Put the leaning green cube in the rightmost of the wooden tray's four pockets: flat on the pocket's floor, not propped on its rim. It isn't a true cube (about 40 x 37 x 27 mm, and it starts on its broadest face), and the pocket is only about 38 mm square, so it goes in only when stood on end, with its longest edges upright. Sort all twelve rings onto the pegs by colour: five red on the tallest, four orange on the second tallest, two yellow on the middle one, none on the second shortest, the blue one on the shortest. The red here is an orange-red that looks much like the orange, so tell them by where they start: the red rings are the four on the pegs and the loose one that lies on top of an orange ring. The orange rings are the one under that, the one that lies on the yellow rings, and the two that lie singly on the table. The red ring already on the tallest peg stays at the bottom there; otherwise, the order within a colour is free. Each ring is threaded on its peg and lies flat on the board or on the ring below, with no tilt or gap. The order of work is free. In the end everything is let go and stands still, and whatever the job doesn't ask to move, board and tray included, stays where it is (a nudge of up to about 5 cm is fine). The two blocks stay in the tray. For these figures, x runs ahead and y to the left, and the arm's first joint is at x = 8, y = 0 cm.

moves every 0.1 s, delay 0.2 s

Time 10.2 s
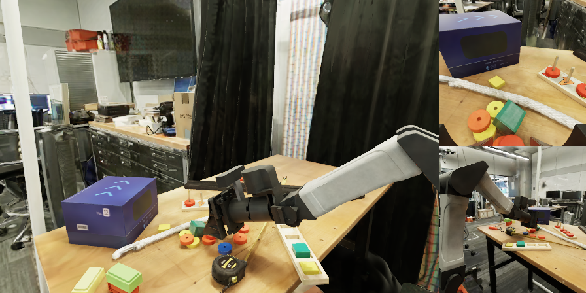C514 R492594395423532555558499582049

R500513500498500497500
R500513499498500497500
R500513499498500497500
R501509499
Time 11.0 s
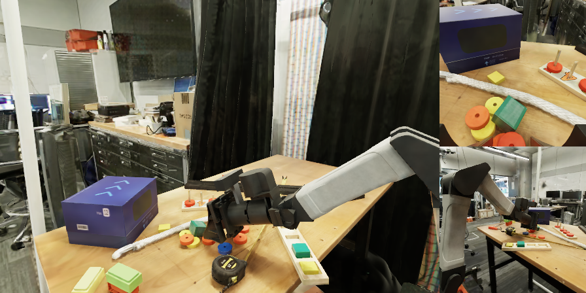C514 R491598395423534554558499582049

hold
hold
hold
hold
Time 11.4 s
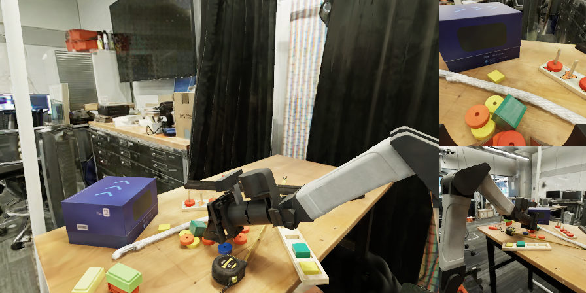C514 R492598395424535554558499582049

R500499500500500501471
R500499500500500501471
R500494500501500502483
R500488500502500503488
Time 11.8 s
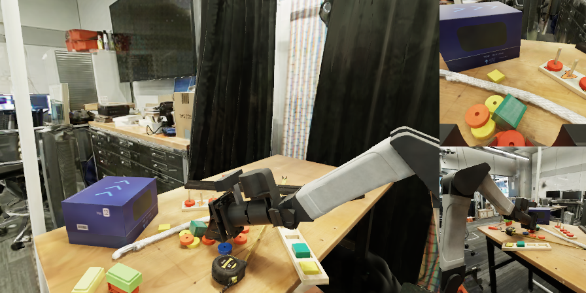C514 R492598395424535554558499582037

R500475500504500505489
R501461499506500507489
R500453504506501509490
R500448508507503509490
R497459521505507507490
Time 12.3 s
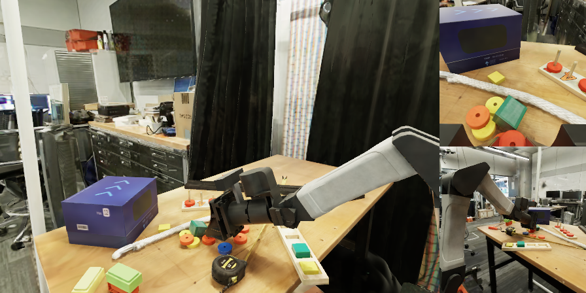C514 R492596395423534554558500582032

R497473532502511504490
R497485543500514502490
R497499549498516499490
R499510546496516497490
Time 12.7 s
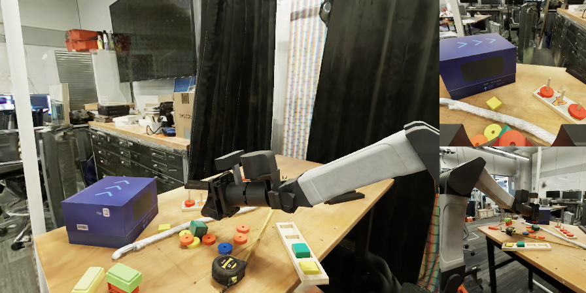C514 R489582400423524559561500579032

R499510544496516497490
R498505543497516499490
R497500542498515500490
R500500532499512500490
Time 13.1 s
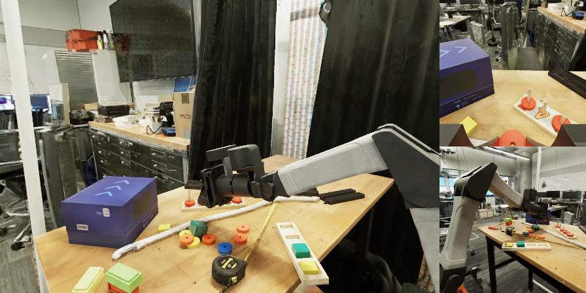C514 R486583415432526569571501570032

R501501526499510500490
R500503522499508500490
R497502521500507500490
R498503519500507500490
